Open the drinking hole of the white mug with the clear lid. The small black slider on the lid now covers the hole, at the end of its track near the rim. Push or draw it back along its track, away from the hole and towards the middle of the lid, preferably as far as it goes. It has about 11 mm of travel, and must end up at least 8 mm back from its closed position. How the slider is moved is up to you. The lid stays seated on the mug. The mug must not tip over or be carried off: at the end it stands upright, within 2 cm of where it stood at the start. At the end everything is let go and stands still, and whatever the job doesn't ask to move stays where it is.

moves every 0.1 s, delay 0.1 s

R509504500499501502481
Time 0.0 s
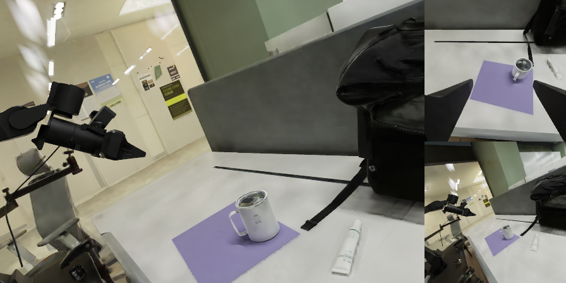C512 R439529420560567543557502418086

R519508500498502503483
R531515500497503506478
R538519499496504507489
R543522499495504508473
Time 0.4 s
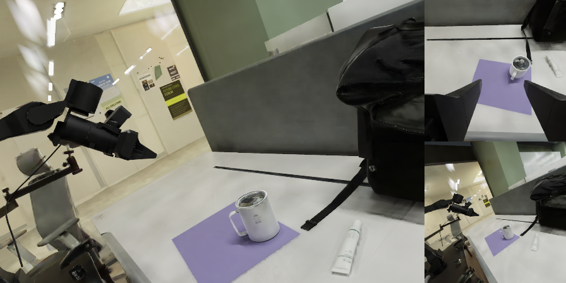C512 R450534420556573538553503416042

R544523500495504509492
R544525500495504509474
R543527500495505509491
R541530501495505509473
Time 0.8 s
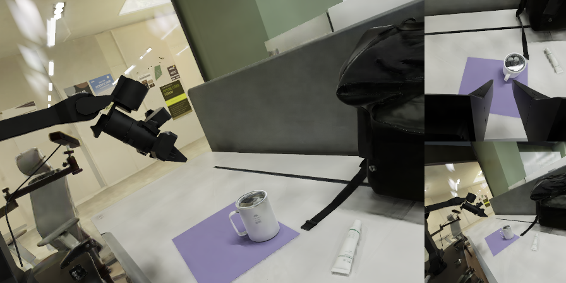C512 R467545420548583529548503412009

R540532502495505509491
R537536501495505509495
R535536502495504508500
R527536503495504508500
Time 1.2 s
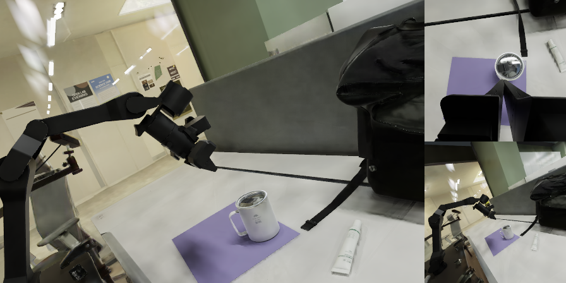C512 R482559421539590520543502410000

R521534503496504507500
R513525503497503505500
R507517502498502503500
R503507501
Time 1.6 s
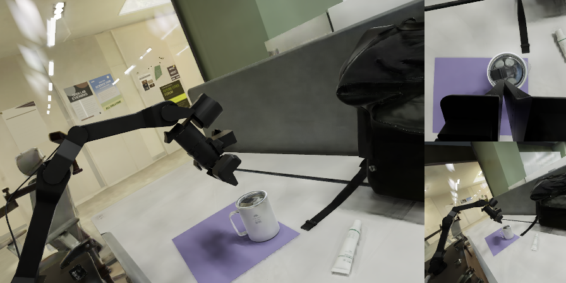C512 R488571422533594514539500408000

R501502500
hold
hold
R505509502
R510520505
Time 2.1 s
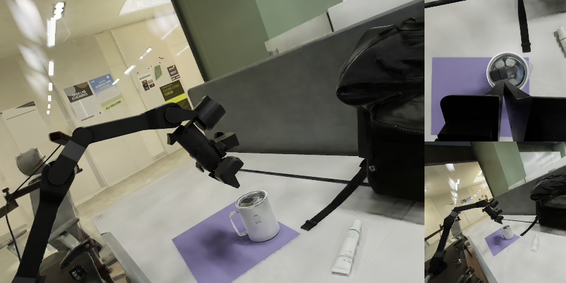C512 R488572422533594514539500408000

R509522505
R505517503
R502512501
R501510500
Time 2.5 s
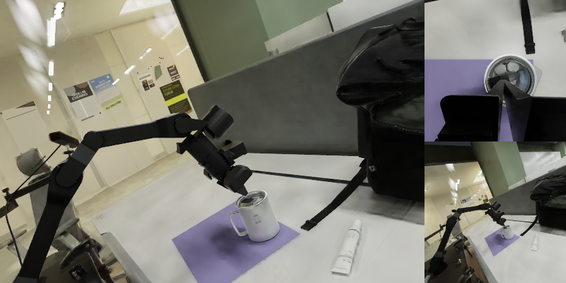C512 R491580424533594514539500408000

R501507499
R500505500
R501502498
R502501496
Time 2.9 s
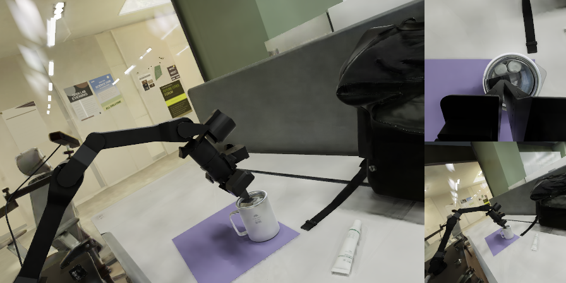C512 R491581424533594514539500408000

R504500494
R505500493
R505500494
R503500496
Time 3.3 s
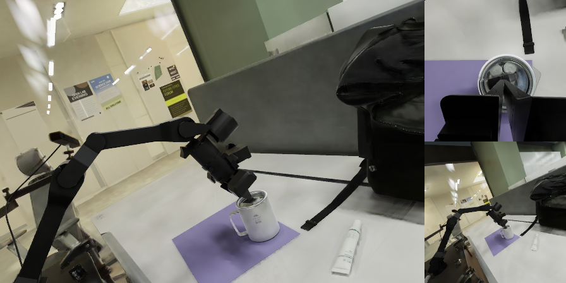C512 R492581422533593514538500408000

R501501497
hold
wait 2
R500495500
R501489499
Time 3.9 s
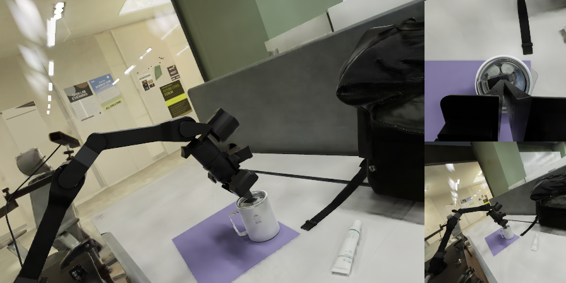C512 R493581421532594514538501408000

R497477499500500500530
R494468497500500500530
R488462495500500500540
R484461495501500499532
